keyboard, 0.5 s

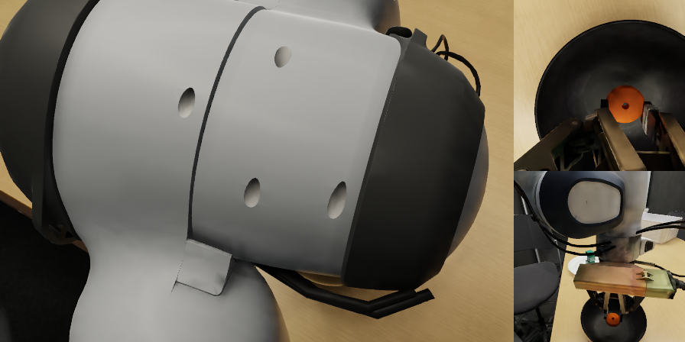R 105 788 578, 4 100 -6, -80 0 -60, 36. Camera 856, 0 77 64, 100 0 0

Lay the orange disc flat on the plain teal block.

> a50 r20 w28 i1 e11 x36
